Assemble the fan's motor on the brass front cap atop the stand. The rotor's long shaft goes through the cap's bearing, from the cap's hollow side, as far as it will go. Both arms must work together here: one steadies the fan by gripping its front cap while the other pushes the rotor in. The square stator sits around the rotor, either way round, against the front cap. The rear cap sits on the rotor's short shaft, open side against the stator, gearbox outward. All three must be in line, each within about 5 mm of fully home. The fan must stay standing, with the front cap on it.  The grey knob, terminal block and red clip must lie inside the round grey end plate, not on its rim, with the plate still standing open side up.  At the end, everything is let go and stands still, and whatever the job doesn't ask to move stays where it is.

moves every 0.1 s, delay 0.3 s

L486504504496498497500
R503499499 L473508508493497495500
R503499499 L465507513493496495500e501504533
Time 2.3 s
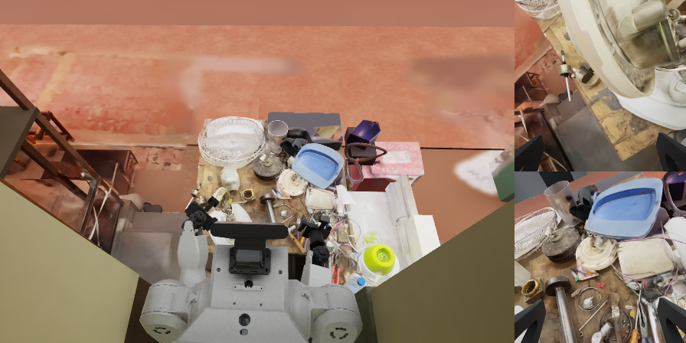C559 R562832383501540592594530486089e534817227 L439828387501581558575538446089e447827258

L469508520493496496500e506503540
L480512525492497494500
L490515528492498492500
L483515529493497495500e498498543
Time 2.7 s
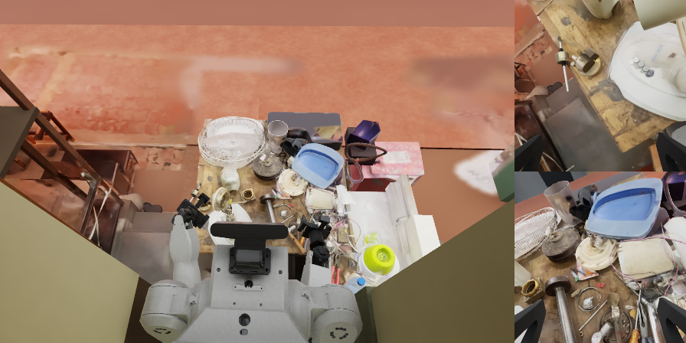C559 R562832383501540592594530486089e534817227 L425832391502587549581528448089e445827268

L480516530492496496500e500497544
L486516531492497495500
L492517531493498494500
L490518530492497495500
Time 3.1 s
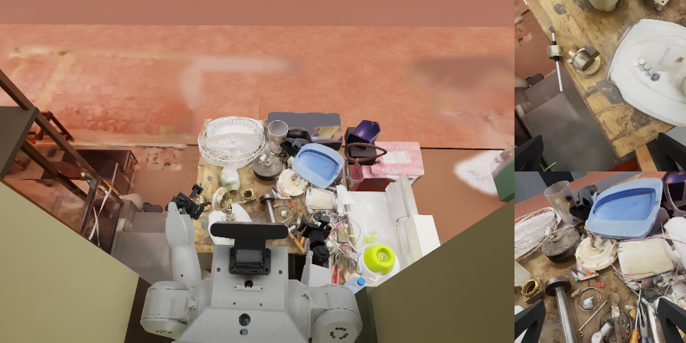C559 R562832383501540592594530486089e534817227 L419840402509592538585513448089e445827284

L488520528491497496500e500490542
L484519528492497497500e502488543
L489520530493498496500
L495521529492499495500
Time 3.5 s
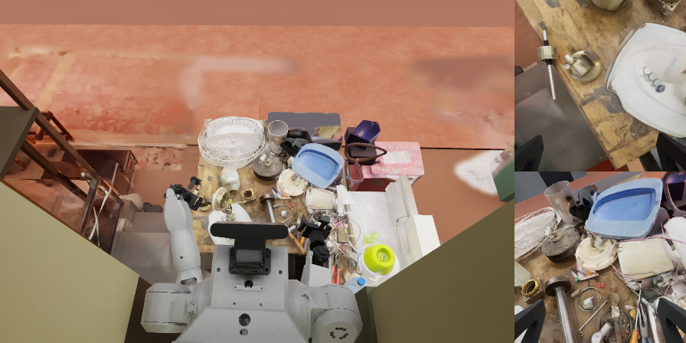C559 R562832383501540592594530486089e534817227 L418848413517595527587499450089e444824300

L492523526492499495500
L487523525492498496500e497482540
L482523524493498497500e496480541
L484524523496499499500
